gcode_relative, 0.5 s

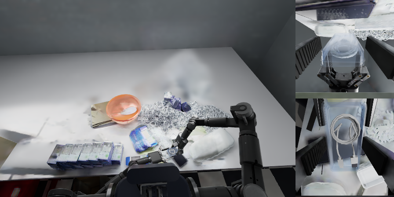R 408 -220 87, -8 23 -97, 95 33 0, 62. L 399 -190 70, 30 -92 -24, 95 31 -1, 74. Camera -88 20 1280, 67 -3 -74, -6 -100 -1

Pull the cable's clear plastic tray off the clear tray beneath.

T1 G91 G1 X0.0 Y0.0 Z0.0 A0.0 B0.0 C0.0 S58.0
T2 G91 G1 X-0.4 Y-0.7 Z-0.1 A0.0 B0.0 C0.0 S74.8
